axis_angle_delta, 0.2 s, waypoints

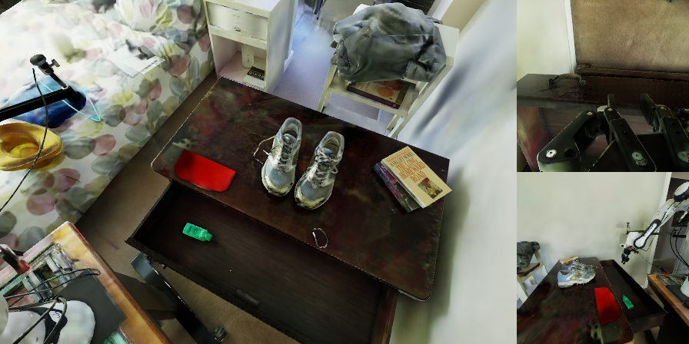R 340 -458 -4, 23 -8 -97, -27 95 -14, 36. Camera 378 -298 709, 35 30 -89, 66 -75 1

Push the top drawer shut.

position: -0.6 -0.7 -3.8; rotation: -0.34 -0.93 0.11 3.4; gripper: 3.6
